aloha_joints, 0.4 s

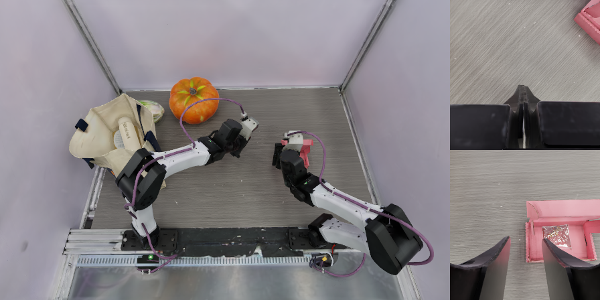R joints 35 62 24 12 34 15, 303 -199 126, 93 -3 -36, -3 -100 1, 40. L joints -46 104 70 -4 -3 1, 343 -42 108, 56 -53 -63, -71 -70 -4, 0. Camera -168 12 962, 50 1 -87, -1 -100 -2
[-0.798, 1.821, 1.216, -0.077, -0.044, 0.022, 0.00, 0.618, 1.074, 0.410, 0.217, 0.596, 0.260, 0.45]

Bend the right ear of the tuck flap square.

[-0.798, 1.821, 1.216, -0.077, -0.044, 0.022, 0.00, 0.617, 1.074, 0.411, 0.217, 0.610, 0.260, 0.46]
